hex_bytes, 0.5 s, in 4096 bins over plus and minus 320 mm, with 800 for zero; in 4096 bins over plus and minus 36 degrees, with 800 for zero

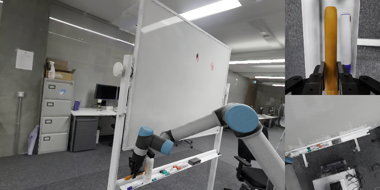R 16 512 881, -13 98 17, 62 22 -75, 14. Camera 576, 1 5 100, 99 -14 0

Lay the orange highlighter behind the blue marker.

8047F6876800800800FEF
